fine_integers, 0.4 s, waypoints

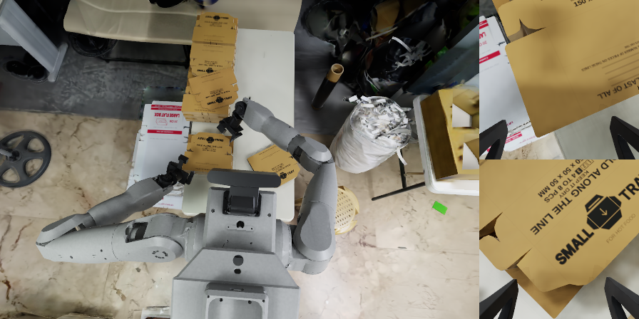R 546 102 119, -41 39 -83, 71 71 -1, 77. L 344 297 116, 56 -22 -80, -40 -92 -2, 90. Camera -5 6 1470, 30 1 -95, 8 -100 1
54595,10203,11877,-9901,-23718,-2863,7670,34384,29653,11645,28205,-5944,9467,8955

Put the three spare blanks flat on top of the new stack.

57608,8597,16975,-11755,-21450,-3944,3963,33955,29801,12857,28084,-5840,9605,9000
